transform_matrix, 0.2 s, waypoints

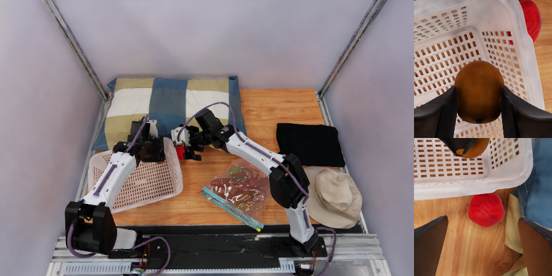R 357 126 137, 3 81 -58, 96 14 24, 83. L 328 232 120, 49 -19 -85, -4 -98 19, 43. Camera -87 32 985, 50 0 -87, -1 -100 -1
right matrix: -0.275 0.961 0.028 0.357 0.563 0.138 0.815 0.126 0.779 0.240 -0.579 0.137; gripper: 0.083
left matrix: 0.871 -0.038 0.491 0.328 0.062 -0.981 -0.186 0.232 0.488 0.192 -0.851 0.120; gripper: 0.043

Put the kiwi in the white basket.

right matrix: -0.302 0.953 0.004 0.371 0.522 0.161 0.837 0.117 0.798 0.255 -0.547 0.095; gripper: 0.084
left matrix: 0.837 -0.023 0.547 0.351 0.033 -0.995 -0.092 0.244 0.546 0.095 -0.832 0.104; gripper: 0.025
